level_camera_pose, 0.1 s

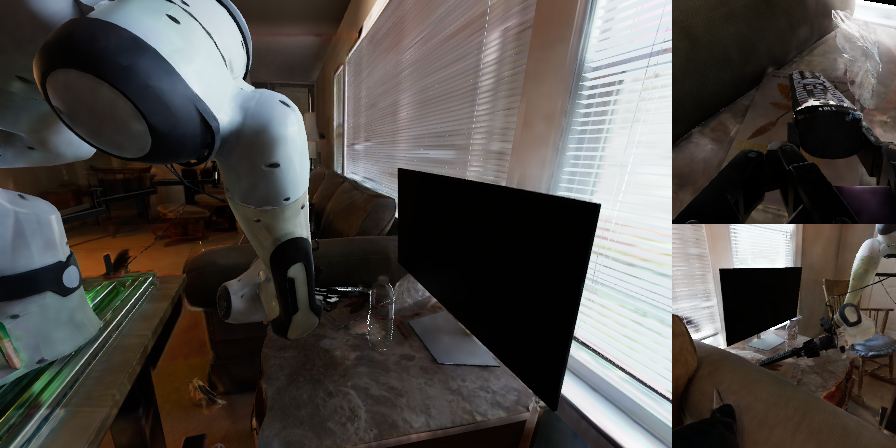R -11 417 708, 60 37 71, 76 2 -65, 45. Camera 509, 0 27 96, 100 -1 0
R497604427560537571576502435045

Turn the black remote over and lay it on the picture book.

R495610425556548568577500437005
